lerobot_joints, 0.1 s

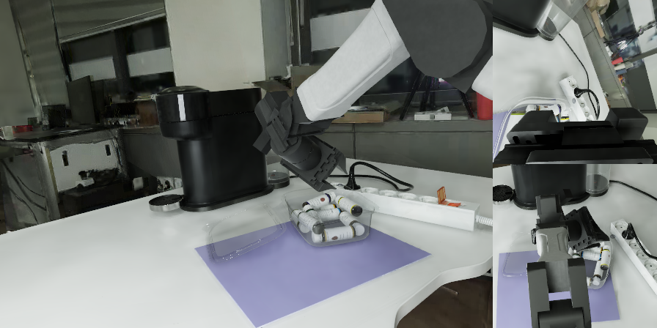R joints -2 147 116 -15 49 -22, 570 -154 95, 44 -76 -47, -24 -61 76, 35. Camera 71 313 294, 87 -45 -22, -47 -88 -9
{"j1.pos": -1.6, "j2.pos": 146.6, "j3.pos": 116.4, "j4.pos": -15.5, "j5.pos": 48.8, "j6.pos": -21.8, "grip.pos": 48}

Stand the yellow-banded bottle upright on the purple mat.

{"j1.pos": -1.6, "j2.pos": 148.8, "j3.pos": 114.4, "j4.pos": -13.0, "j5.pos": 48.6, "j6.pos": -21.5, "grip.pos": 47}
